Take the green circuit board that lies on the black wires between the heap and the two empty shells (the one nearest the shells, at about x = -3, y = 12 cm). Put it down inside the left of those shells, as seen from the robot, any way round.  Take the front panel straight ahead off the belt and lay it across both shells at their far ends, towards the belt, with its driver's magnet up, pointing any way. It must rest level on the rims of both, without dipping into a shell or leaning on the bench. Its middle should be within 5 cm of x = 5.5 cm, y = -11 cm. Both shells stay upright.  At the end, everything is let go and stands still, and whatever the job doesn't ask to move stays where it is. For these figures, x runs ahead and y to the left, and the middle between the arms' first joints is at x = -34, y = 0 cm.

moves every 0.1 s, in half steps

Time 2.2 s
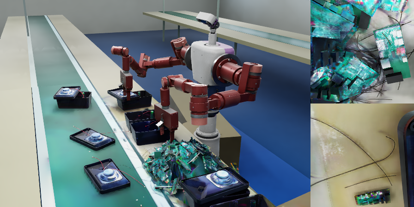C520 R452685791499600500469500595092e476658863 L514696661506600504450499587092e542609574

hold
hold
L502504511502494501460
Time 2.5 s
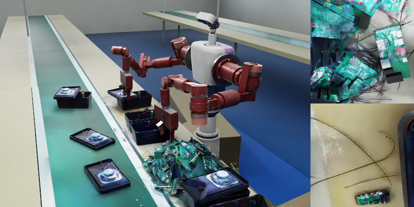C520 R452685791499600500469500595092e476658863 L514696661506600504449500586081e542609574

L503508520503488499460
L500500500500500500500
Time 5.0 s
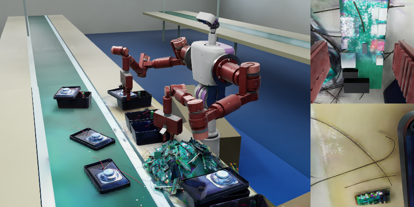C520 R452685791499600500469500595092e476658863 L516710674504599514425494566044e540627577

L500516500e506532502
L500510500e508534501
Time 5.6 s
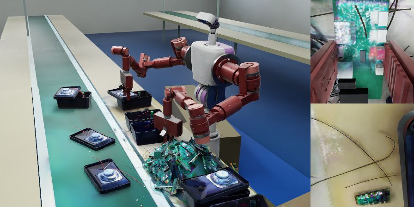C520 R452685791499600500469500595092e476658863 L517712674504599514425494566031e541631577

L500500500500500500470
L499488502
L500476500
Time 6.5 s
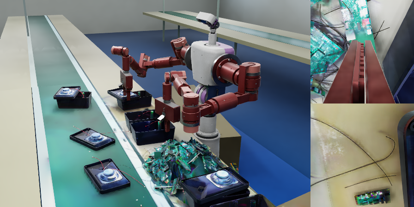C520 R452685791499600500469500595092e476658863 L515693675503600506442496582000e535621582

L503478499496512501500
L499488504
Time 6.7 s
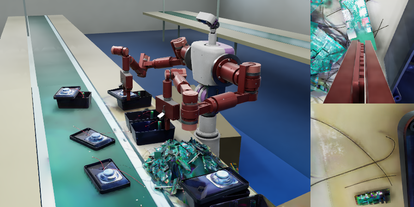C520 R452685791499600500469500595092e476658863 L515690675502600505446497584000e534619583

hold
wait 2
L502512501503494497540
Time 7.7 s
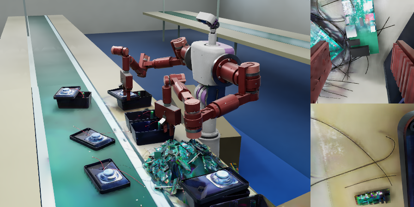C520 R452685791499600500469500595092e476658863 L517697676505599510436496577043e537628581

L503524503506486496500
L502516501503492497500
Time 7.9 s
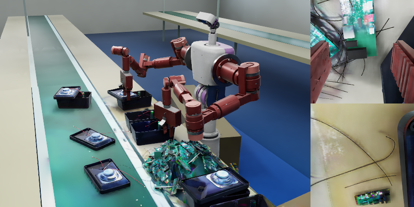C520 R452685791499600500469500595092e476658863 L517699676506599512433495574043e538630580

L502516501503494497500
L501524503505488498500e517540493
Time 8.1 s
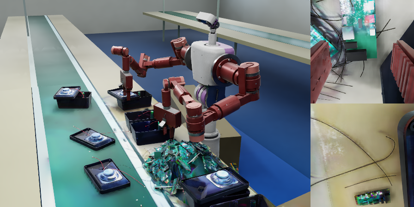C520 R452685791499600500469500595092e476658863 L517701676506599514430495571043e539632580

L502516501503492497500e514538496
L504518501503492497500
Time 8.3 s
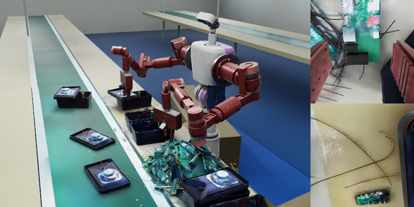C520 R452685791499600500469500595092e476658863 L517703676507599515428495569043e541636579

L502524501505488498500
L500528500503492497500
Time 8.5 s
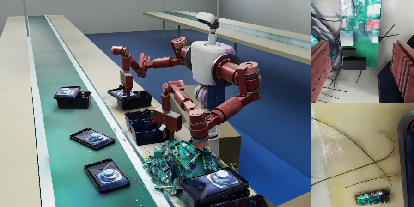C520 R452685791499600500469500595092e476658863 L517706676507598517425494566043e542638578

L500528500
L500524500e510530501
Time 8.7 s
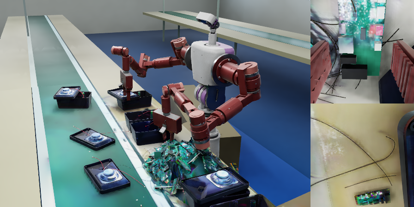C520 R452685791499600500469500595092e476658863 L517708676508598517424495565043e543640579

L502522501e512534502
L502516501
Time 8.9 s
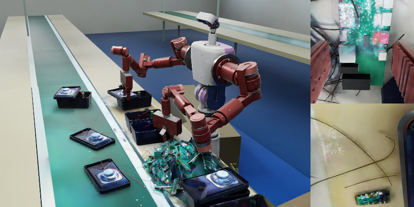C520 R452685791499600500469500595092e476658863 L517711676508598517424495565043e544643579

L500512500
L500506500500500500460
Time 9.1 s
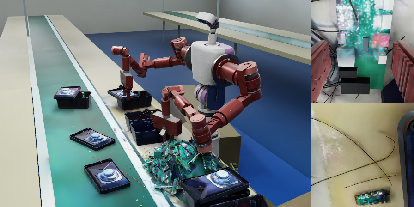C520 R452685791499600500469500595092e476658863 L517711676508598517424495565037e544644579

L500500500500500500460
L500500500500500500469
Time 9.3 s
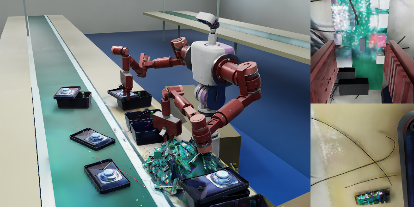C520 R452685791499600500469500595092e476658863 L517712676508598517424495565031e544644579

L500500500500500500469
L500500500500500500469
L499488502
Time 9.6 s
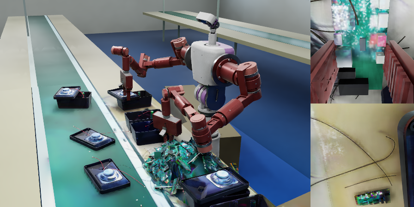C520 R452685791499600500469500595092e476658863 L517711676508598517424495565031e544644579

L500476500
L500444500496516505490e481482510
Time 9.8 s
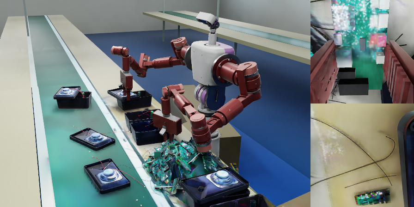C520 R452685791499600500469500595092e476658863 L517708676508598516426495567031e543642579

L500418500490532509490e464462523
L497410501488534510490
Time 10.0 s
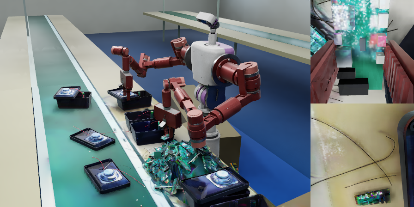C520 R452685791499600500469500595092e476658863 L517698676506599511435495576031e539638582

L496408501486534510490
L497448501492518506490
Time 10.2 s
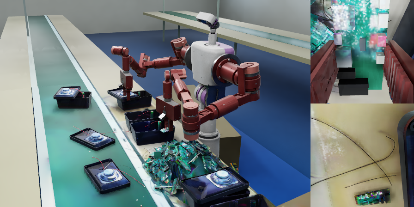C520 R452685791499600500469500595092e476658863 L516690676504600506444497583031e535632585

L497488501
hold
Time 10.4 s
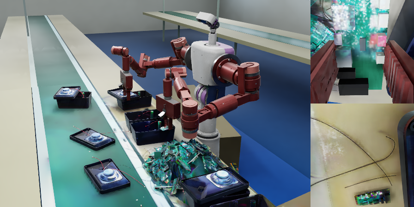C520 R452685791499600500469500595092e476658863 L516689676503600506445497583031e534630585

hold
L490498517499504502490e488490515
L462496559496510505490e456462559
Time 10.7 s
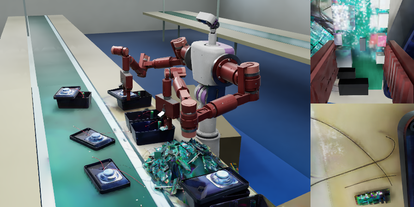C520 R452685791499600500469500595092e476658863 L514689679503600505446497584031e532628589

L435496598492516512490e431430605
L426496614488518517490e430414630
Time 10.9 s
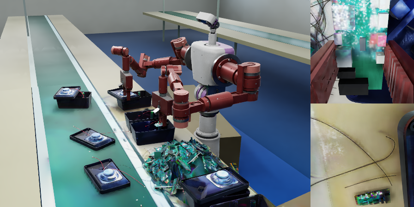C520 R452685791499600500469500595092e476658863 L507689691498600502452498587031e524621601

L436498602486516516490e446418627
L459500566489510513490e471446587
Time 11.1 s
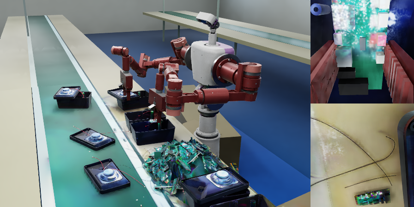C520 R452685791499600500469500595092e476658863 L501689700492600497456499590031e519613612

L484498528496504505490e490480535
L496498505
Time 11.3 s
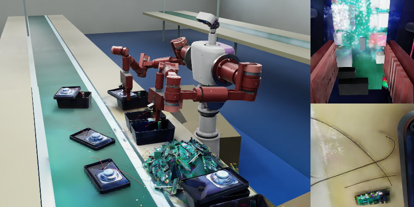C520 R452685791499600500469500595092e476658863 L499689703491600496457500590031e518611616

hold
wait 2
L501512498501494496490
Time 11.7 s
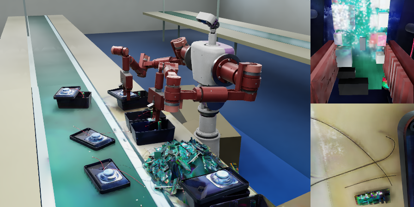C520 R452685791499600500469500595092e476658863 L499689702491600496457500590031e518612616

L499524496505488493490
L499528496505486491490
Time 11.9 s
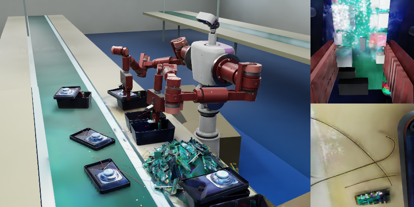C520 R452685791499600500469500595092e476658863 L499691702494600498453499588031e519613615

L500526494503486491490
L499526496503486491490
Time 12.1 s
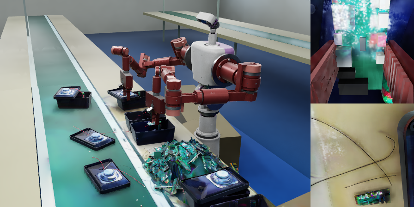C520 R452685791499600500469500595092e476658863 L499694701498600499448500585031e519616614

L499528497505486491490
L501528498505486491490
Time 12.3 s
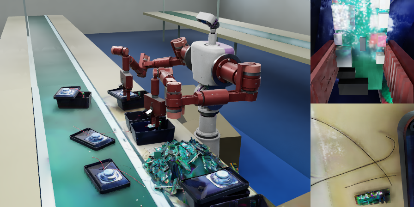C520 R452685791499600500469500595092e476658863 L499697701501600501444500583031e519618613

L501528496505486491490
L501528498501492496490
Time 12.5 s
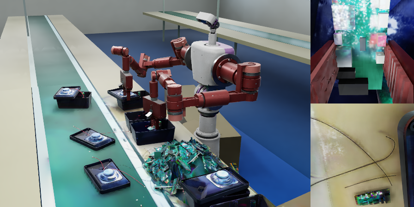C520 R452685791499600500469500595092e476658863 L499700701504600502440501580031e520621612

L500528500
L500524500
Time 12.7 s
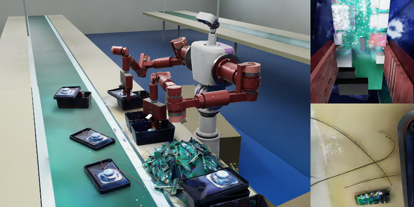C520 R452685791499600500469500595092e476658863 L499703700504600502439501579031e520622612

L502520501
L500516500
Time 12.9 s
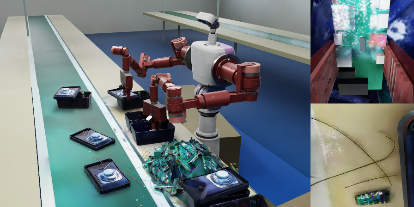C520 R452685791499600500469500595092e476658863 L499705701504600502439501579031e520623612

L500512500
L500506500500500500514
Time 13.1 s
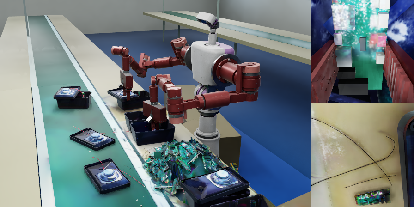C520 R452685791499600500469500595092e476658863 L499706701504600502439501579034e520624612

L500500500500500500510
hold
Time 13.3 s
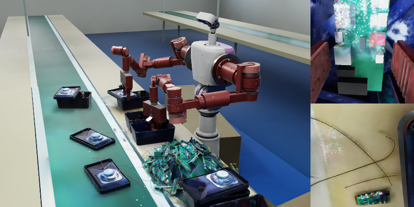C520 R452685791499600500469500595092e476658863 L499706701504600502439501579043e520624612

hold
hold
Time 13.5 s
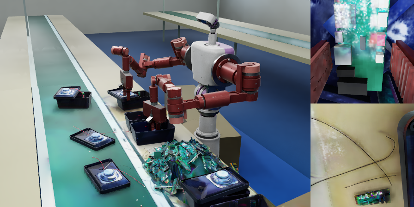C520 R452685791499600500469500595092e476658863 L499706701504600502439501579041e520624612

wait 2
L500488500
L501476498
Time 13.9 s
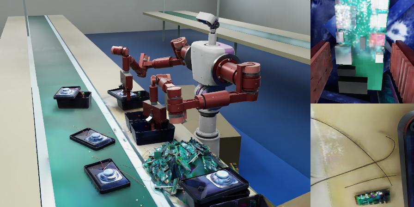C520 R452685791499600500469500595092e476658863 L499705700504600502439501579041e520623612

L486440497495508513500
L473408497489516526500
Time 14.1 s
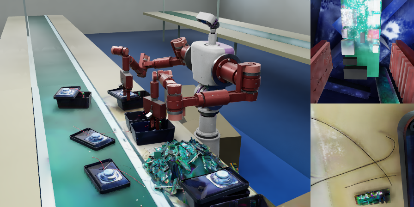C520 R452685791499600500469500595092e476658863 L497697700498600499442500582041e519618613

L455404497485518531523
L439410493485516531523
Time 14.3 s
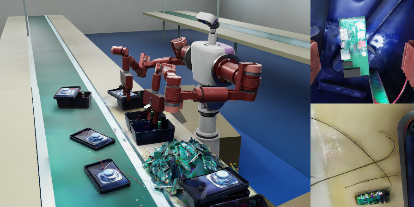C520 R452685791499600500469500595092e476658863 L492687699486599494448498585061e519610615

L463448497491510518505
L491486501
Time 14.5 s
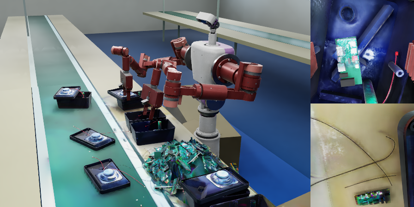C520 R452685791499600500469500595092e476658863 L488682699480598492450497587064e519606616

hold
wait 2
L484508503e498500506
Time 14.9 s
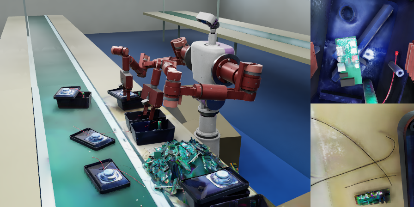C520 R452685791499600500469500595092e476658863 L488683699480598492451497587064e518606617

L440528508498502506500e495498520
L384546510497504514500e494496536
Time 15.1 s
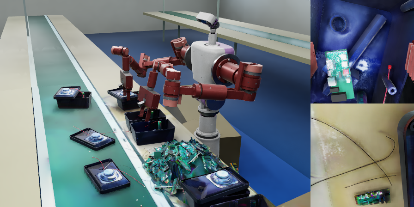C520 R452685791499600500469500595092e476658863 L479687701478597492452497588064e518606619

L336556501494508521500e491496548
L306552484488514528500e491498556
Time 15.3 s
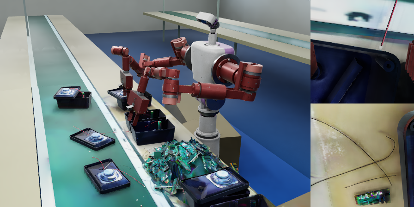C520 R452685791499600500469500595092e476658863 L460693700469594490456495590064e517605625

L299534469482516532500e492498559
L314510461482516534500e494500553
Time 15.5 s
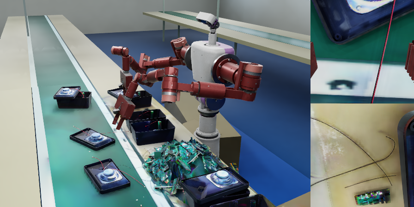C520 R452685791499600500469500595092e476658863 L438696696456589486463496593064e516605631

L353494465482516527500e496500541
L411490475488512517500e499500527
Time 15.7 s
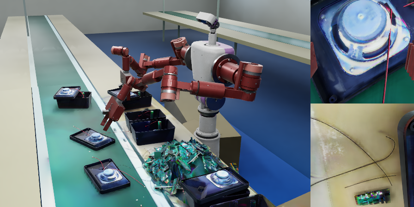C520 R452685791499600500469500595092e476658863 L424696692448584483468499595064e516605635

L469496493495504507500e499498508
L494500498
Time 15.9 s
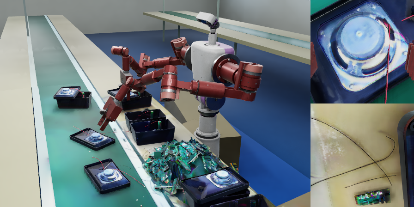C520 R452685791499600500469500595092e476658863 L422695692446582483469499595064e516605636

hold
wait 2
L492502499
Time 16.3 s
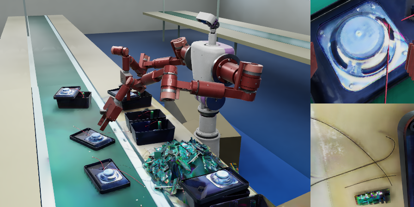C520 R452685791499600500469500595092e476658863 L421695692446582483469500595064e516605636

L482506496
L481510493
